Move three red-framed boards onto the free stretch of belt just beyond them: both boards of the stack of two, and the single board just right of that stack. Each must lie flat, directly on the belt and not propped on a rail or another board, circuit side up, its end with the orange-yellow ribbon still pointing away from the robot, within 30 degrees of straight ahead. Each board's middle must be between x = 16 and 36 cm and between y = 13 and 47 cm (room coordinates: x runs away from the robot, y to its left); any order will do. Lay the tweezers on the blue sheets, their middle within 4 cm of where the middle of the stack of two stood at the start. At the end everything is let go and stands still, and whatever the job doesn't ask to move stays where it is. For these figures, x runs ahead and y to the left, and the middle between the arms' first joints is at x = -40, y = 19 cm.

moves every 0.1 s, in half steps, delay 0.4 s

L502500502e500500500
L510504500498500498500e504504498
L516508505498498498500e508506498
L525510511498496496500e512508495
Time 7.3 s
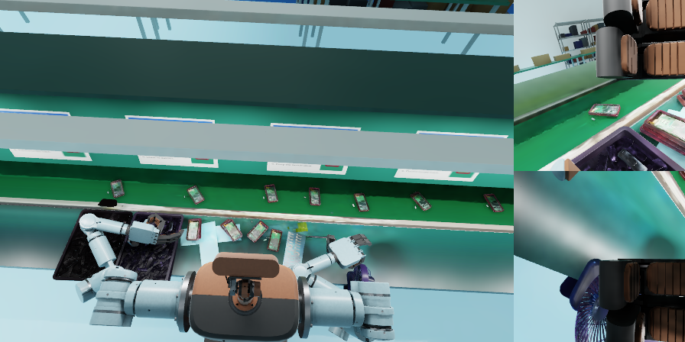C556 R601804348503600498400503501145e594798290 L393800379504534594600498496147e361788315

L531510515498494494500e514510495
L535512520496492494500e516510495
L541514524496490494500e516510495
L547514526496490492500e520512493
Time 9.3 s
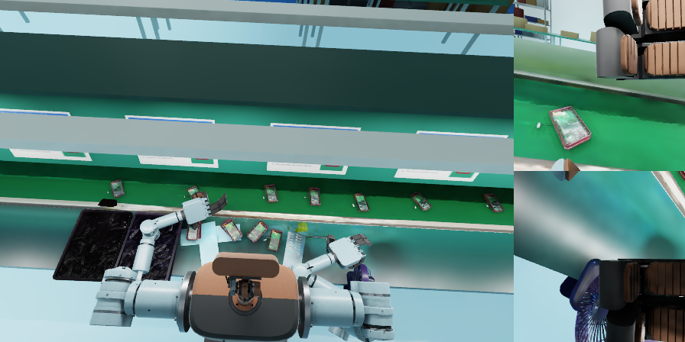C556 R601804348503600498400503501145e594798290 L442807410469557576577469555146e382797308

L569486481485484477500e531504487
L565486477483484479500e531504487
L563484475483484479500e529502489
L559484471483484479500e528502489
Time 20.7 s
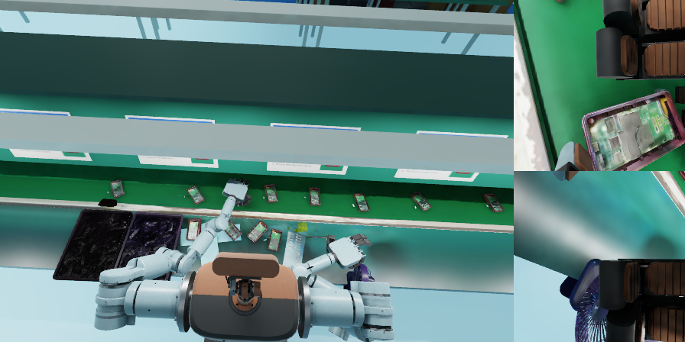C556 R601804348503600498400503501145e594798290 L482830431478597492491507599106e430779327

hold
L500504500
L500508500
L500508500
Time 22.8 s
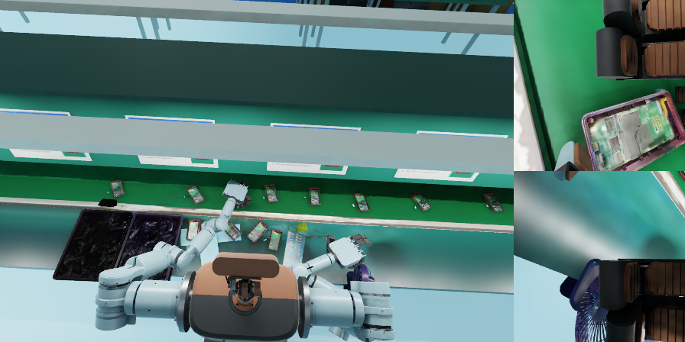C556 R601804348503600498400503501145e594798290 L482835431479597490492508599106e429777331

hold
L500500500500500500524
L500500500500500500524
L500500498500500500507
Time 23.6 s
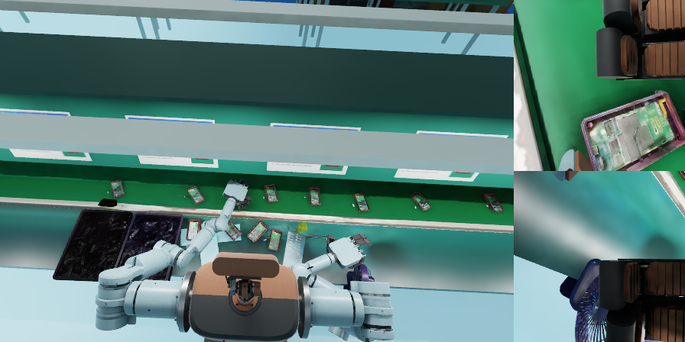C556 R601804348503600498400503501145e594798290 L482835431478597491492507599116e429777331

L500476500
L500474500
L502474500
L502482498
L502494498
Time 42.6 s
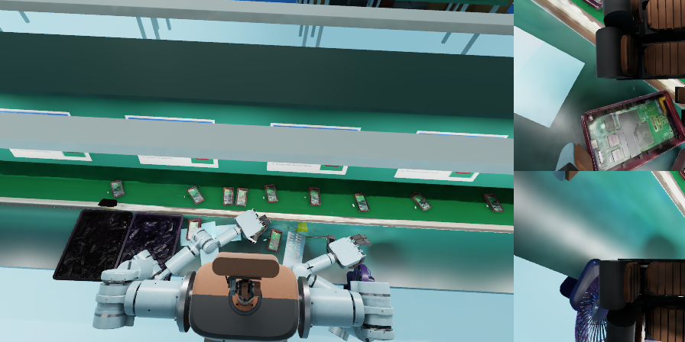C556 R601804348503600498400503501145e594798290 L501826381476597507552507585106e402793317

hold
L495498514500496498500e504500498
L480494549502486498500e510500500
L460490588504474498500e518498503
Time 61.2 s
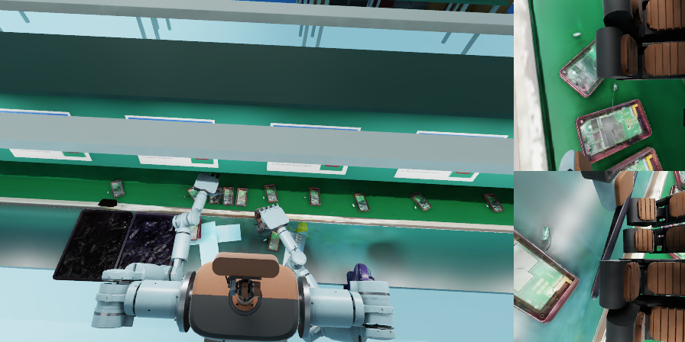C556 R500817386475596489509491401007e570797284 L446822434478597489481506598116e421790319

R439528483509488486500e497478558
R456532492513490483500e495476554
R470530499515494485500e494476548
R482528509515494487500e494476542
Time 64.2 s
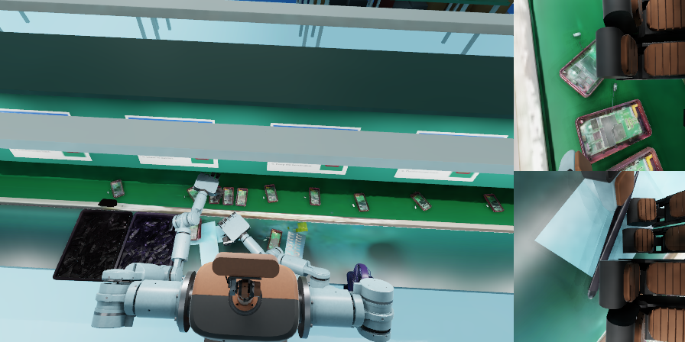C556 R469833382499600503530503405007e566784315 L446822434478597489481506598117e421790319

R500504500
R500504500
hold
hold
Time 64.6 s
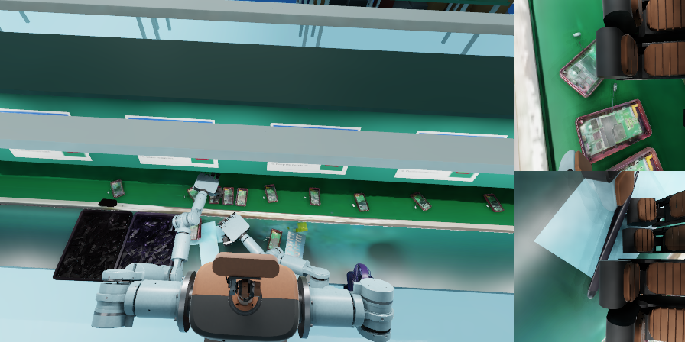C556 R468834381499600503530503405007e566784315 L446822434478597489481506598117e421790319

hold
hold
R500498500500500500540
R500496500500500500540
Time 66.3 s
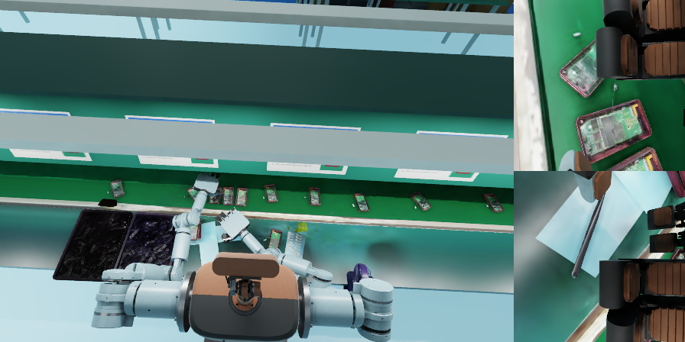C556 R468822382499600504530504405057e569786314 L446822434478597489481506598117e421790319

hold
hold
hold
hold
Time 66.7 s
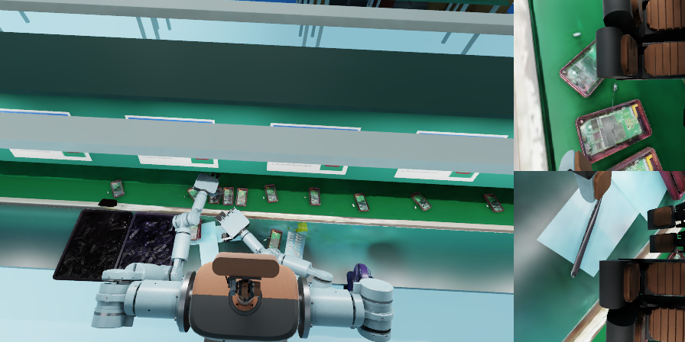C556 R468822382498600504530504405057e569786314 L446822434478597489481506598117e421790319

hold
hold
hold
hold
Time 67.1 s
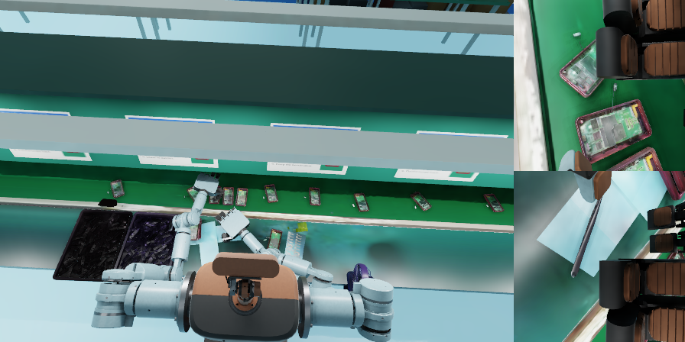C556 R468822382498600504530504405057e569786314 L446822434478597489481506598117e421790319

hold
hold
hold
hold
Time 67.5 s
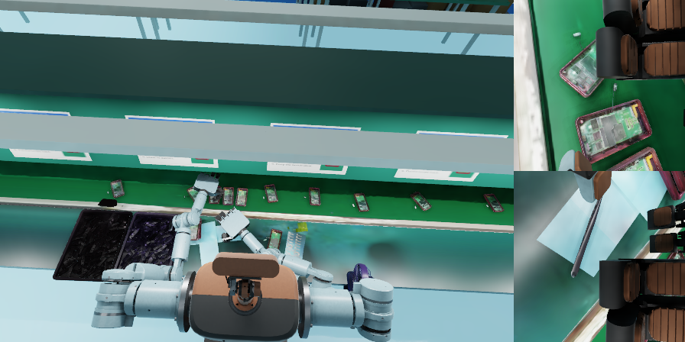C556 R468822382498600504530504405057e569786314 L446822434478597489481506598117e421790319

done
